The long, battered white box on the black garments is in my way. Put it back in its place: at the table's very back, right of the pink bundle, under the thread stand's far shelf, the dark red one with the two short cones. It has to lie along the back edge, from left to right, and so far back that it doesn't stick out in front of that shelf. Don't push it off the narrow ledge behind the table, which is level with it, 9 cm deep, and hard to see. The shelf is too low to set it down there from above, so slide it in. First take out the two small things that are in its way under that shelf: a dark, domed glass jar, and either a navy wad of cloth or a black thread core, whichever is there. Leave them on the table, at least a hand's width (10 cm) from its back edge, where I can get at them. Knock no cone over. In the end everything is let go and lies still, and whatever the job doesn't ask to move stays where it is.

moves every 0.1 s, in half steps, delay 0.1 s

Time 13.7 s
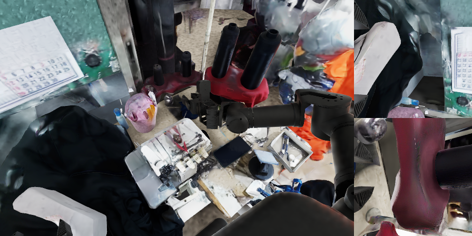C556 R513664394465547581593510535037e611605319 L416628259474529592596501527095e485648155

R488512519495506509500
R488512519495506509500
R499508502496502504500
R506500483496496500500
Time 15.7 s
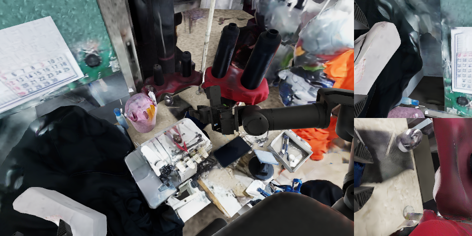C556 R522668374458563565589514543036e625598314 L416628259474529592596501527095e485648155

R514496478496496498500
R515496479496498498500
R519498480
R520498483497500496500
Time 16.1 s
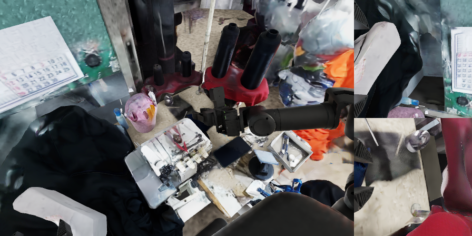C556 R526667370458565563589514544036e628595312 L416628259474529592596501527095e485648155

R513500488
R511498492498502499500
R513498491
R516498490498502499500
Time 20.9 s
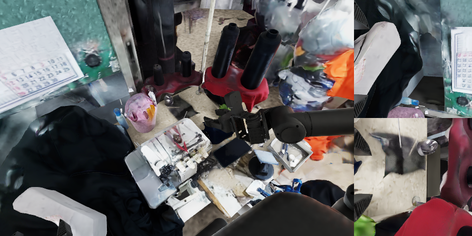C556 R537658361455562564582500558065e641586302 L416628259474529592596501527095e485648155

R497496505
R502498505
R502498505
R500498504
R500498504
R501500503
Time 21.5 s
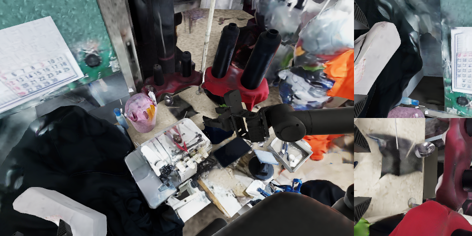C556 R536657362454562564581500559068e640586303 L416628259474529592596501527095e485648155

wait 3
R489500508503498499500e494506508
R457502528506488501500e477520524
R419502553511478505500e456538543
R395506570514474507500e437556549
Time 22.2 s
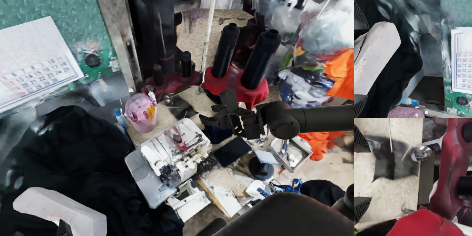C556 R527658367447558562575499566068e635591307 L416628259474529592596501527095e485648155

R384512574512476508500e426570550
R388520567507478508500e421576541
R406526558503484508500e426572527
R434530543499492506500e439558514
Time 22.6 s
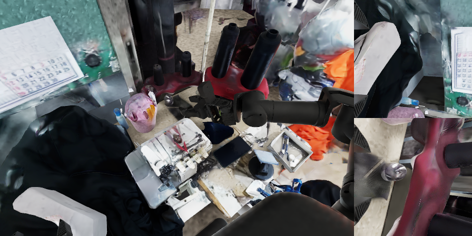C556 R504661380433551555563498578068e622603315 L416628259474529592596501527095e485648155

R462524526498496504500e463538506
R487512512e486516502
R500502504
hold
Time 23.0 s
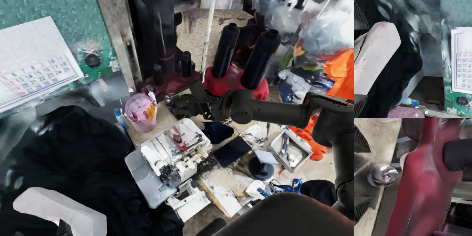C556 R499664383432550553562500579068e615609316 L416628259474529592596501527095e485648155

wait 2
R495506506
R488512510
R482514513
R482514513
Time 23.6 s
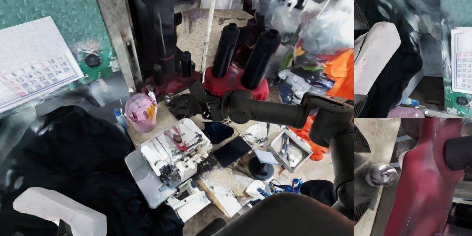C556 R497665385432550553561500579068e613610317 L416628259474529592596501527095e485648155

R484512514
R484512514
R484512514
R482510513
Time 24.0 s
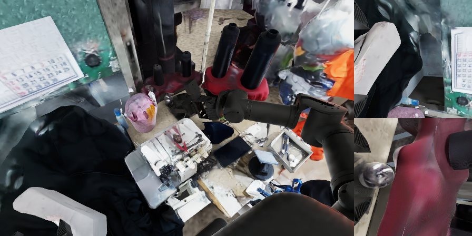C556 R493668388432550553561500579068e608612318 L416628259474529592596501527095e485648155

R484508514
R482506513498500499500
R484508514
R482504513
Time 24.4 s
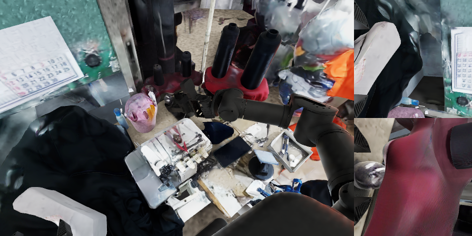C556 R490669390432550553562501579068e604614319 L416628259474529592596501527095e485648155

R484506514
R484504514
R491504509
R496502503501500498494
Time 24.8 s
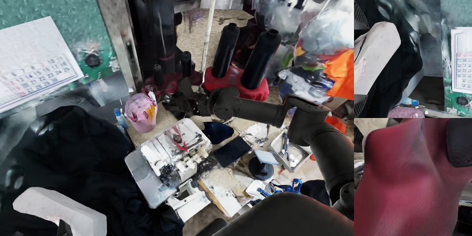C556 R487670393432551553562501579068e600614319 L416628259474529592596501527095e485648155

R500500500501500498494
R499498502500500500487
R498500499500500500487
R498500499500500500487
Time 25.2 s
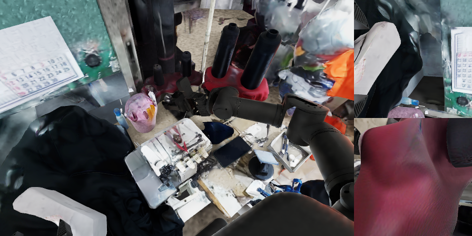C556 R487670393432551553562500579056e600614320 L416628259474529592596501527095e485648155

R498500499500500500487
R500500500500500500487
R500500500500500500487
R500500500500500500487
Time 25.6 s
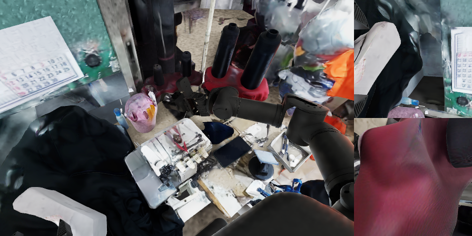C556 R487670393432551553562500579047e599614320 L416628259474529592596501527095e485648155

R500500500500500500494
R500500500500500500494
R504494496500500500494
R509488491500500500504
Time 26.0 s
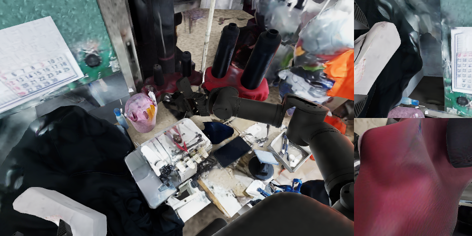C556 R487670393432551553562500579047e600614319 L416628259474529592596501527095e485648155

R513486491
R513486491
R514486489
R513486488
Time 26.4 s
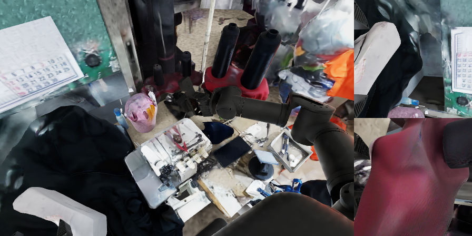C556 R490668391432551553562500579047e604613319 L416628259474529592596501527095e485648155

R514486489
R514486489
R507490495
R501494498
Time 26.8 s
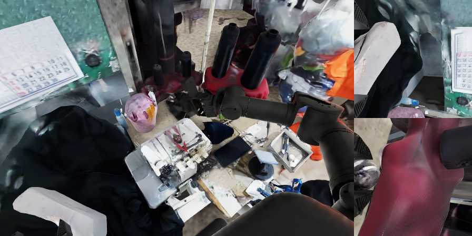C556 R492666389432551553562500579047e607611319 L416628259474529592596501527095e485648155

hold
hold
R507494499e507496499
R523484494507500499500e526482497
R547474486511504496500e548464493
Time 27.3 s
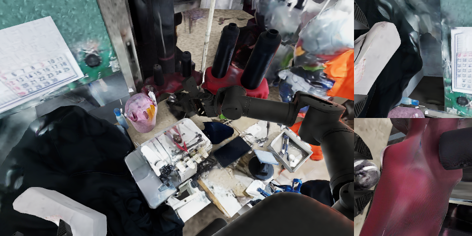C556 R495664388433550554562498579047e611609318 L416628259474529592596501527095e485648155

R571470471512506495500e569448488
R591468454512508495500e583438477
R609474439507512495500e593430462
R619478424501516498500e595428449
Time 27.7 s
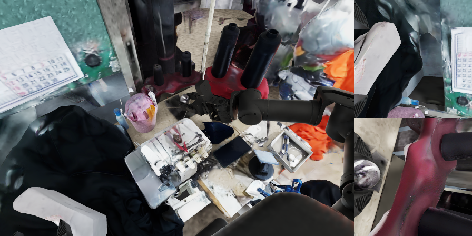C556 R514658381439548563568490573047e625598313 L416628259474529592596501527095e485648155

R624478415496520500500e591430436
R620480408490524502500e584438428
R606478410488528505500e569446425
R589482417487526507500e556458430
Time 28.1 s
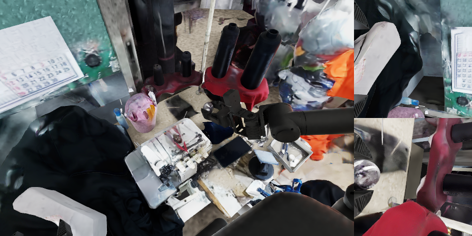C556 R539653364451551571581494559047e641586300 L416628259474529592596501527095e485648155

R565486434488520505500e541472442
R535488462493514505500e523486464
R510492485498506504500e509496487
R502498496
